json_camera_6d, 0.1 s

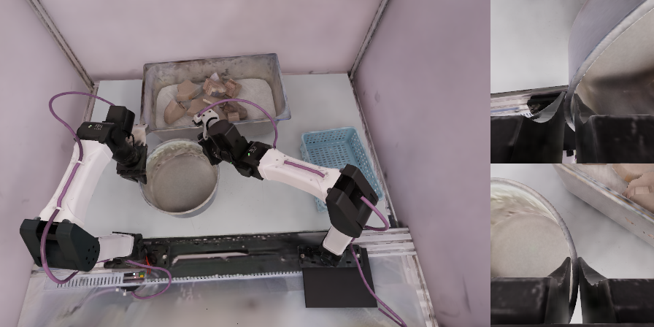R -122 -42 896, -63 -26 73, 71 -58 40, 8. L -309 46 864, 8 31 95, 100 -2 -7, 8. Camera 966, 1 -46 -89
{"right": {"position": [-0.122, -0.042, 0.896], "rotation": [-0.315, -0.774, -0.549, 0.711, -0.576, 0.404], "gripper": 0.008}, "left": {"position": [-0.309, 0.046, 0.864], "rotation": [0.006, -0.951, 0.311, 0.997, -0.017, -0.074], "gripper": 0.008}}

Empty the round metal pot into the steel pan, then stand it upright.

{"right": {"position": [-0.107, -0.064, 0.910], "rotation": [-0.300, -0.774, -0.558, 0.754, -0.551, 0.359], "gripper": 0.000}, "left": {"position": [-0.297, 0.020, 0.880], "rotation": [0.004, -0.973, 0.231, 0.991, -0.028, -0.132], "gripper": 0.000}}
